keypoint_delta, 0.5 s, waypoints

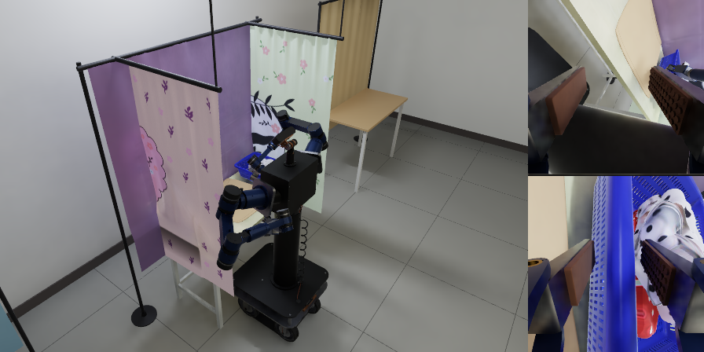R -74 1536 2379, -16 63 76, 47 -63 62, 39. L -3 1444 1708, -35 56 75, -3 -80 59, 54. Camera 1625, 0 55 84, 100 0 0

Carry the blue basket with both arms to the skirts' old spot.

R508468460496506493506493506 L500500500500496502500504497
